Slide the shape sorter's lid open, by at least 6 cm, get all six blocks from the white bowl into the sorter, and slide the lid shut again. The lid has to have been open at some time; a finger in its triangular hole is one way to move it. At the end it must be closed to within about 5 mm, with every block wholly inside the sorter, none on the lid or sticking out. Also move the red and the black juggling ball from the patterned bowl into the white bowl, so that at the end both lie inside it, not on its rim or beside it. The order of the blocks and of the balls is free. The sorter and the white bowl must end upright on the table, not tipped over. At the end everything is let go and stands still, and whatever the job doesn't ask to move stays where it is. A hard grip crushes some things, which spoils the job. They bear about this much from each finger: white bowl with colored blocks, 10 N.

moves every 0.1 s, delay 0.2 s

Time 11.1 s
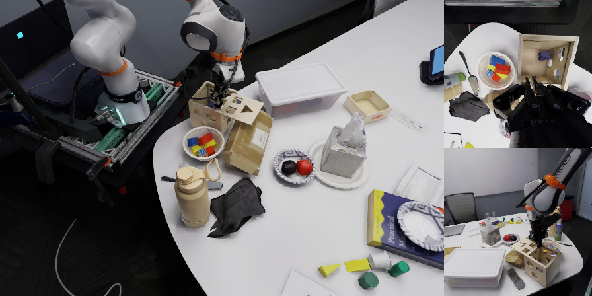C551 R494667433489599506538499592023e412527448

R492484488513478496510
R489492484513478496500
R488497481513478496500
R488501482513478495500
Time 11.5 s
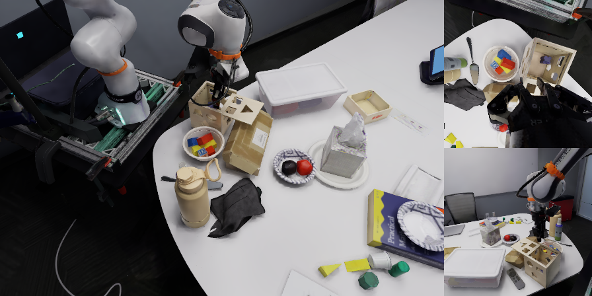C551 R492661427489599512519491598042e407526447

R490504482514478495500
R491509483514478494500
R493514483514478494500
R494519483514478494500
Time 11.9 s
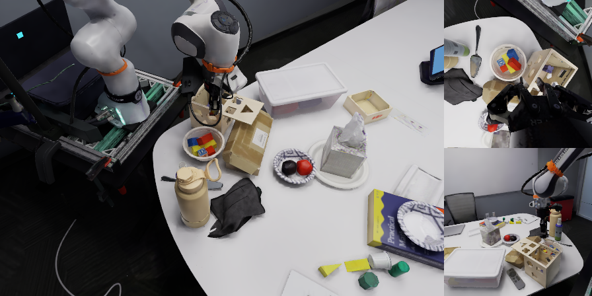C551 R487661418488597521491478597042e408527443

R494523484513478494500
R495526485513479493500
R495528485513479493500
R496529486513480492500
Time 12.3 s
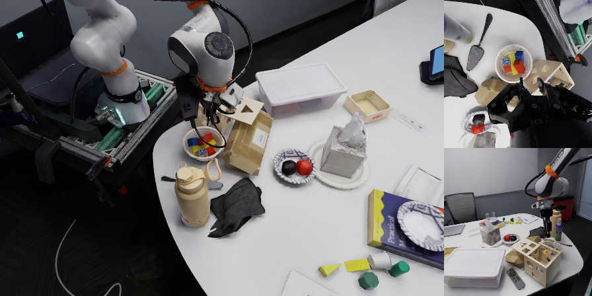C551 R484667411487595529467468589042e414527439

R497527487513481492500
R500521492510486494500
R502519497508491495500
R503517501506494496500
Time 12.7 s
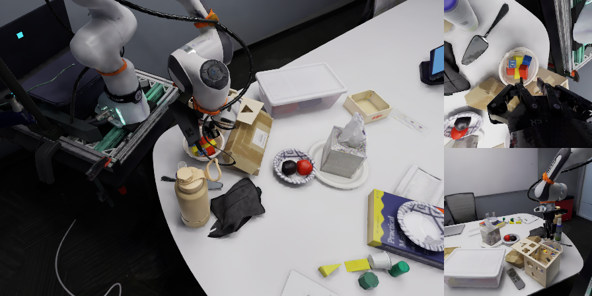C551 R481674405486592537447462576042e423529435

R503515504505496496500
R503514504504497496500
R504510504503499497500
R504509504502501497500
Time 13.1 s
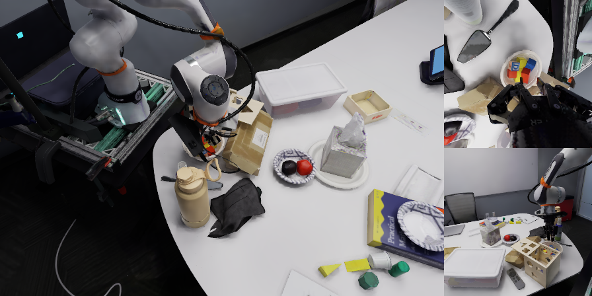C551 R480678405485591539441460570042e428531432

R504509504501502497500
R504510505501502497500
R504512505500502497500
R505511505500503497500
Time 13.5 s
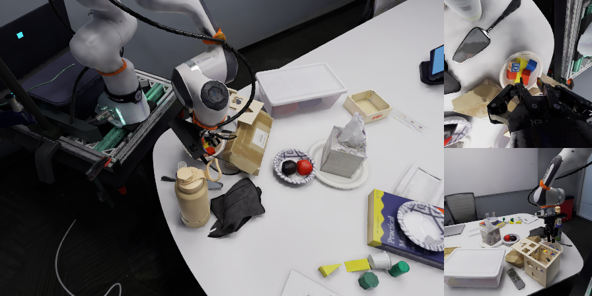C551 R479680405484590541439458568042e431532431

R506509504499503497500
R506507503499503497500
R506505503499503497500
R507505503499503497500
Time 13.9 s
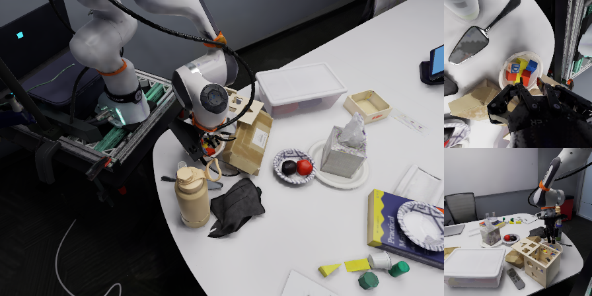C551 R479682406484589542440458568042e432532431

R507505503499503497500
R505504504499502498500
R502503504
R500502504
